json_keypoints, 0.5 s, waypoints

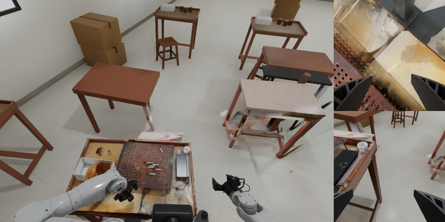R 359 -304 157, 78 23 -58, 26 -96 -3, 89. L 263 232 104, 8 -17 -98, -66 73 -18, 70. Camera -64 22 1205, 68 2 -74, 4 -100 2
{"right": {"points": [265.1, -331.1, 226.5, 344.7, -250.9, 158.6, 373.3, -356.3, 155.5]}, "left": {"points": [254.1, 252.9, 221.6, 233.9, 264.8, 95.7, 292.8, 199.3, 111.9]}}

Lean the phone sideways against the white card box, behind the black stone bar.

{"right": {"points": [265.1, -331.1, 226.5, 344.8, -251.0, 158.6, 373.3, -356.2, 155.5]}, "left": {"points": [311.0, 102.7, 231.7, 307.2, 134.7, 107.7, 339.5, 51.7, 117.7]}}
